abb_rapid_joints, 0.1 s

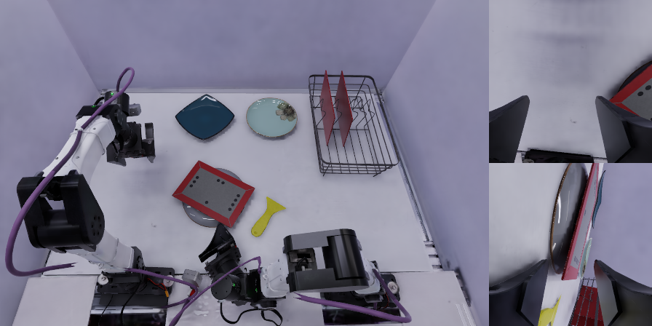R joints 94 120 42 48 56 -65, 128 82 40, 79 54 -28, 23 17 96, 50. L joints 4 90 73 -53 -2 -5, 319 339 129, 32 6 -94, 18 -98 -1, 74. Camera -129 14 855, 52 1 -85, 3 -100 1
T_ROB_R: MoveAbsJ [93.9,119.6,41.9,47.7,56.4,-65.0], vmax, fine, tool0;
T_ROB_R: g_MoveTo 50.1;
T_ROB_L: MoveAbsJ [4.5,90.4,73.2,-53.4,-2.0,-5.1], vmax, fine, tool0;
T_ROB_L: g_MoveTo 74.3;

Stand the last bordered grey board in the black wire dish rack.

T_ROB_R: MoveAbsJ [94.2,120.3,41.7,49.8,57.4,-65.1], vmax, fine, tool0;
T_ROB_R: g_MoveTo 50.2;
T_ROB_L: g_MoveTo 75.3;
